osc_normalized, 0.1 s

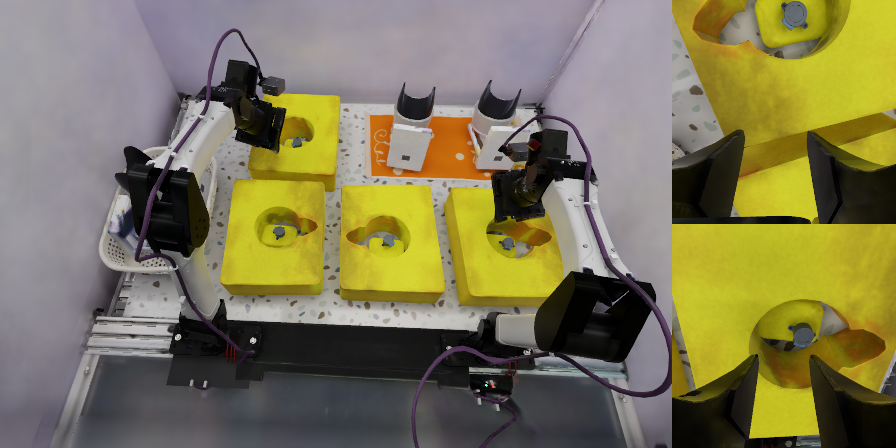R 273 -345 142, 39 -5 -92, 8 -99 8, 43. L 452 223 151, 50 -19 -85, -31 -95 3, 52. Camera -165 18 893, 47 3 -88, 4 -100 -1

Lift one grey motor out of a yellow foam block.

[-0.017, -0.032, -0.016, 0.014, -0.006, -0.054, 0.01, 0.069, -0.033, -0.022, 0.003, -0.006, 0.025, 0.02]
